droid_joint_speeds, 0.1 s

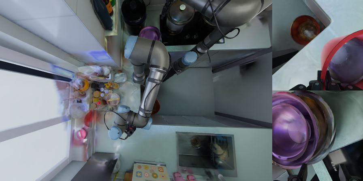R joints -83 -91 -97 -89 110 -24, 468 -201 265, -14 32 -94, 46 -82 -35, 54. L joints 42 -82 -111 -79 97 -66, -199 581 229, -10 -11 -99, -30 95 -8, 7. Camera -84 366 1000, 11 4 -99, -52 -85 -9

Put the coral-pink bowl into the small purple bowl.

[-0.61, 0.01, 0.04, -0.09, 0.04, -0.06, 0.02, -0.40, 0.41, -0.14, -0.50, 0.22, 0.41, 1.00]
